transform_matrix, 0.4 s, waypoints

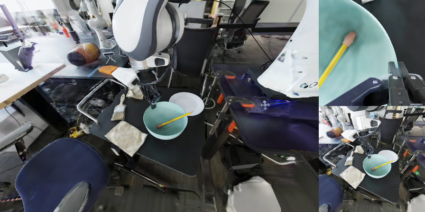R 513 132 101, -14 13 -98, 71 -68 -19, 3. Camera 430 471 437, 11 -71 -70, -99 -14 -2
matrix: 0.692 0.708 -0.142 0.513 0.722 -0.680 0.129 0.132 -0.005 -0.191 -0.982 0.101; gripper: 0.003

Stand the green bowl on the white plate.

matrix: 0.269 0.944 -0.190 0.491 0.963 -0.265 0.050 0.113 -0.003 -0.196 -0.981 0.102; gripper: 0.000
